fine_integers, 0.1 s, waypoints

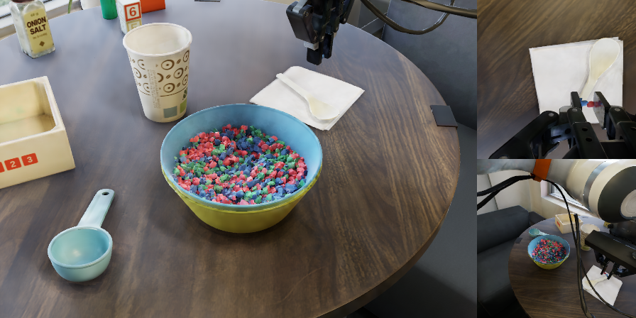R 653 -201 77, 0 -1 -100, -13 99 -1, 20. Camera 231 315 442, 57 -50 -65, -66 -75 0
65336,-20149,7664,2060,-31305,84,2049

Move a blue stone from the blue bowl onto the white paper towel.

66259,-21221,5264,2253,-31325,30,61
